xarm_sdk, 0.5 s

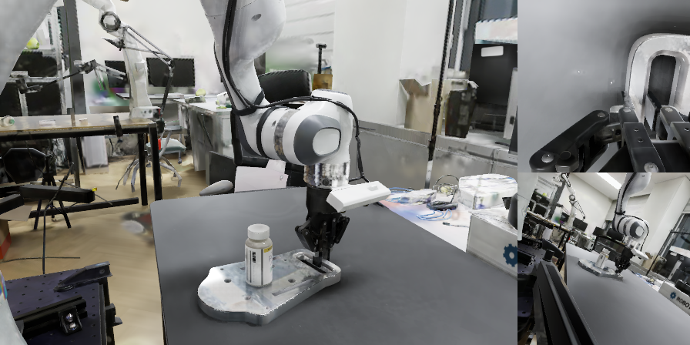R 601 111 23, 0 1 -100, -97 -22 0, 18. Camera 180 -559 417, 37 89 -25, 92 -39 0
arm.set_servo_cartesian([601.5, 111.4, 23.4, -180.0, 0.6, -77.1])
arm.set_gripper_position(174)

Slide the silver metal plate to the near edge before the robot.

arm.set_servo_cartesian([579.9, 28.3, 44.1, -179.8, 0.0, -84.3])
arm.set_gripper_position(2)
